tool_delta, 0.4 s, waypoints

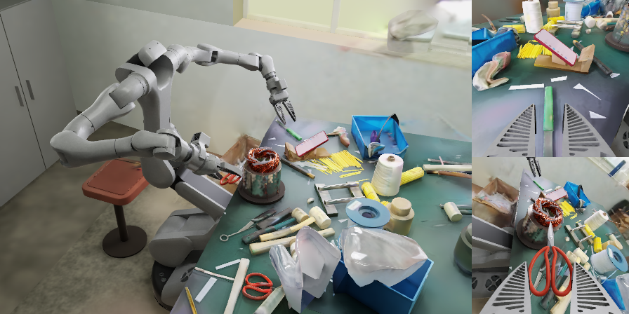R -23 976 1310, 58 69 43, 81 -45 -38, 83. L 279 1153 2027, 37 67 -64, -88 5 -46, 51. Camera 1226, 0 56 83, 100 0 0

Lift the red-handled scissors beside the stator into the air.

R502501500500500499460 L540514522497507504501
